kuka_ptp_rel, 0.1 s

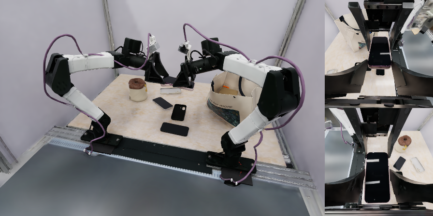R joints 39 65 63 -28 -45 -24, 182 -26 290, 2 93 -35, 100 -2 -1, 75. L joints -33 62 53 -10 55 14, 184 30 297, 0 -98 -18, -100 0 3, 74. Camera -570 -147 668, 79 20 -57, 24 -97 0

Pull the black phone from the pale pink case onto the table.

R: PTP_REL {A1 0.40, A2 0.58, A3 1.17, A4 -1.55, A5 0.87, A6 -0.52}
R: GRIP(60.1)
L: PTP_REL {A1 -0.49, A2 0.64, A3 1.33, A4 -1.96, A5 -0.84, A6 0.83}
L: GRIP(72.8)
